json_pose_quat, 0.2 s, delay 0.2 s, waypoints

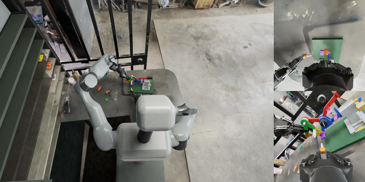R 483 72 93, 78 35 -51, -11 -73 -68, 18. L 587 96 143, -10 -54 -84, 99 -13 -4, 7. Camera -184 39 1283, 49 -1 -87, -2 -100 0
{"right": {"position": [0.483, 0.072, 0.093], "rotation": [0.305, -0.844, 0.206, -0.390], "gripper": 0.018}, "left": {"position": [0.587, 0.096, 0.143], "rotation": [0.176, 0.717, 0.636, -0.226], "gripper": 0.007}}

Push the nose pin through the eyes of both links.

{"right": {"position": [0.532, 0.127, 0.128], "rotation": [0.346, -0.800, 0.298, -0.390], "gripper": 0.000}, "left": {"rotation": [0.179, 0.716, 0.634, -0.231], "gripper": 0.000}}
